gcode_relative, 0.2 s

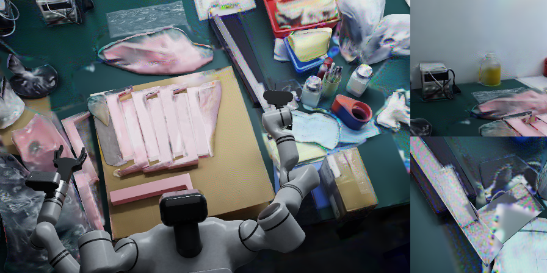R 491 -398 76, 36 -20 -91, -33 -94 8, 51. L 424 333 246, 93 -24 -28, -25 -97 -1, 66. Camera -353 13 1809, 44 -7 -90, -15 -99 0

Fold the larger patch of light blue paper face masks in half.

T1 G91 G1 X11.5 Y2.2 Z-15.1 A0.8 B-2.3 C-0.6 S50.4
